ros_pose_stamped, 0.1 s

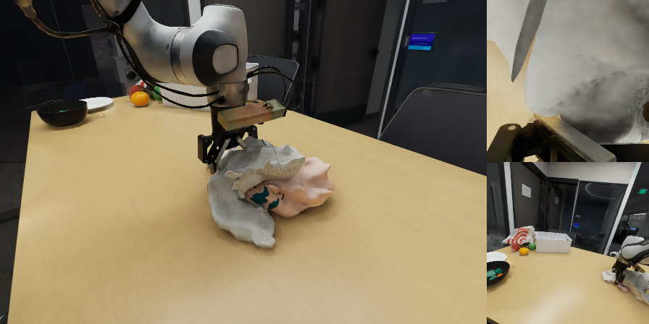R 610 57 16, -1 2 -100, -93 36 1, 86. Camera 163 -325 344, 70 54 -46, 59 -81 -3
pose: {position: {x: 0.6096, y: 0.0569, z: 0.0158}, orientation: {x: -0.565, y: 0.825, z: 0.010, w: 0.003}}
gripper: {position: 0.0856}

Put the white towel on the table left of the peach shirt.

pose: {position: {x: 0.6043, y: 0.0556, z: 0.0127}, orientation: {x: -0.567, y: 0.823, z: 0.003, w: -0.002}}
gripper: {position: 0.0439}
